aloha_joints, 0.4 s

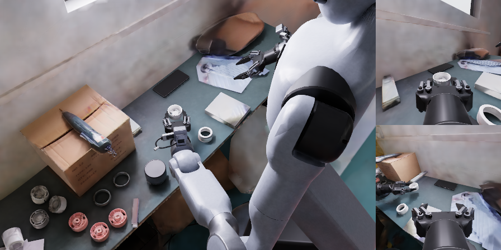R joints -117 73 71 135 24 -32 -37, 297 -334 189, 79 20 -58, 24 -97 -1, 90. L joints 52 -65 17 -88 -22 -4 13, 458 -125 97, 52 -84 -16, -85 -53 2, 53. Camera 36 691 1018, 28 -62 -74, -91 -41 0
[0.907, -1.127, 0.302, -1.543, -0.382, -0.075, 0.228, 0.60, -2.038, 1.276, 1.235, 2.357, 0.417, -0.561, -0.643, 1.00]

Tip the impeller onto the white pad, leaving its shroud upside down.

[0.909, -1.129, 0.309, -1.554, -0.313, -0.083, 0.230, 0.48, -2.038, 1.276, 1.235, 2.357, 0.417, -0.561, -0.643, 1.00]
